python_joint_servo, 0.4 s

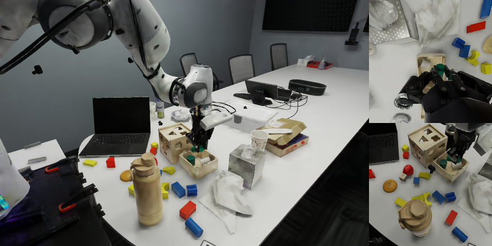R joints -37 52 28 -97 -37 141 -77, 649 -127 142, 1 0 -100, -100 7 -1, 29. Camera 124 -655 630, 57 69 -44, 76 -64 -1
arm.servo_j([-0.648, 0.902, 0.489, -1.695, -0.641, 2.459, -1.338])
arm.gripper.move(0.029)

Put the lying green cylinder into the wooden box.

arm.servo_j([-0.635, 0.949, 0.485, -1.642, -0.645, 2.436, -1.345])
arm.gripper.move(0.000)
